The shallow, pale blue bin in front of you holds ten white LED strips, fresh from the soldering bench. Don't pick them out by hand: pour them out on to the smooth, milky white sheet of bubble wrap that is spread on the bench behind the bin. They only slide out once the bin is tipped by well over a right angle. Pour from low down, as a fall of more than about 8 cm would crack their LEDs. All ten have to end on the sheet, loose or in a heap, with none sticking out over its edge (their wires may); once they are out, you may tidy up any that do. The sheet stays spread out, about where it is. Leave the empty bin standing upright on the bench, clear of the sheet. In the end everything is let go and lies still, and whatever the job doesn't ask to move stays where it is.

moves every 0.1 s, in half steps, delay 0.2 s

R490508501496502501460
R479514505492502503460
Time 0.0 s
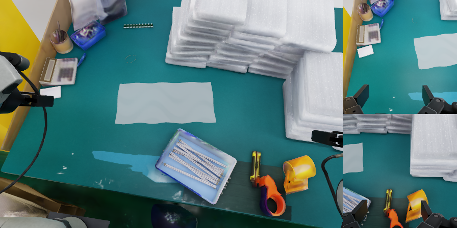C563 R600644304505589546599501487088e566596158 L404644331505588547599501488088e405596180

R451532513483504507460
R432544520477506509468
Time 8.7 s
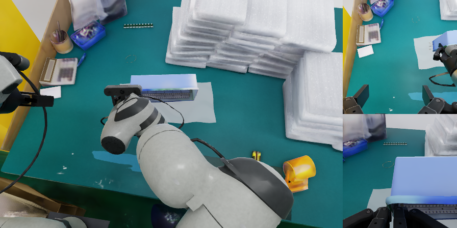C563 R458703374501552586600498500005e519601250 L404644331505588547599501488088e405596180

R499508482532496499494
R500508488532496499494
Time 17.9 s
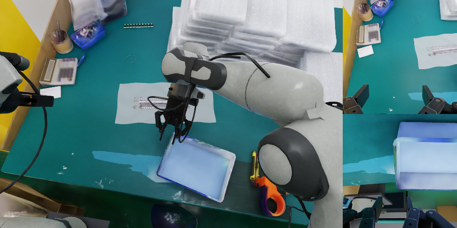C563 R493707323475567430594500466044e562600282 L404644331505588547599501488088e405596180

hold
hold
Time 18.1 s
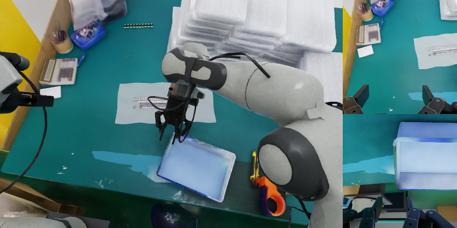C563 R493707323475567430594500466044e562600282 L404644331505588547599501488088e405596180

hold
hold
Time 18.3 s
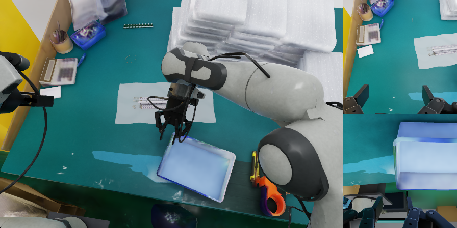C563 R493707323475567430594500466044e562600282 L404644331505588547599501488088e405596180

done
